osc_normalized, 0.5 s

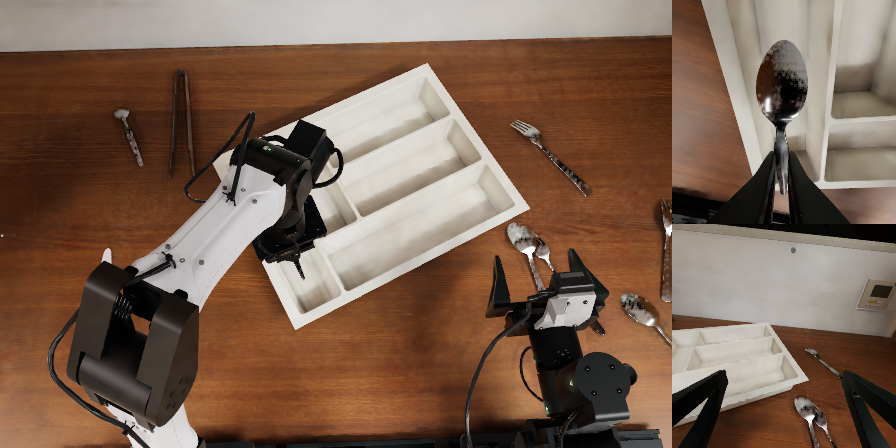R 243 -238 196, 100 4 -8, 4 -99 10, 94. L 305 91 97, -3 -1 -100, 36 -93 -1, 11. Camera 27 35 894, 37 -2 -93, -3 -100 0

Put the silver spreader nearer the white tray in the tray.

[0.000, 0.000, 0.000, 0.000, 0.000, 0.000, -1.00, -0.046, -0.055, -0.287, 0.004, 0.000, 0.034, 1.00]
